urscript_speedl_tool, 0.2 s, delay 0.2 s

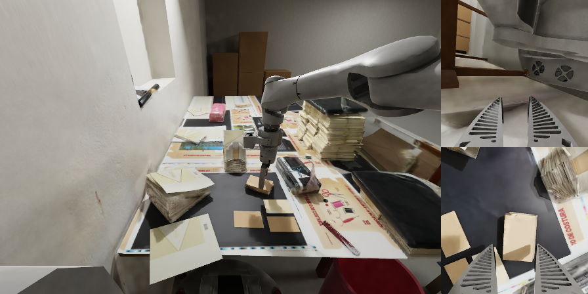R 177 509 583, 0 100 1, 38 -1 92, 80. L -219 740 92, -8 65 76, 20 76 -62, 53. Base. Camera 576, -1 51 86, 100 1 0

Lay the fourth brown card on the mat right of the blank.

speedl(in_tool([0.021, 0.015, -0.006, 0.00, 0.01, 0.10]), a=5) # right
rq_move(81) # right
speedl(in_tool([0.000, 0.000, 0.000, 0.00, 0.00, 0.00]), a=5) # left
rq_move(140) # left
set_base([0.000, 0.000, 0.00])
